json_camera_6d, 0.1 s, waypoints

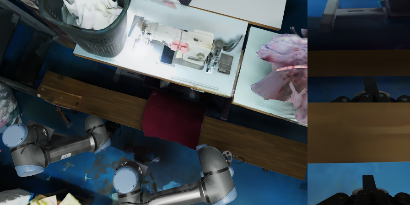R 471 399 1696, 14 -2 99, 95 28 -12, 0. L -311 130 1985, 22 -66 72, 96 27 -5, 0. Camera 2155, 0 -20 -98
{"right": {"position": [0.471, 0.399, 1.696], "rotation": [0.276, -0.959, -0.060, 0.951, 0.282, -0.124], "gripper": 0.000}, "left": {"position": [-0.311, 0.130, 1.985], "rotation": [0.159, -0.702, -0.694, 0.962, 0.270, -0.053], "gripper": 0.000}}

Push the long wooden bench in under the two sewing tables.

{"right": {"position": [0.471, 0.400, 1.696], "rotation": [0.278, -0.959, -0.064, 0.951, 0.284, -0.125], "gripper": 0.000}, "left": {"position": [-0.311, 0.130, 1.986], "rotation": [0.157, -0.701, -0.695, 0.962, 0.269, -0.054], "gripper": 0.000}}
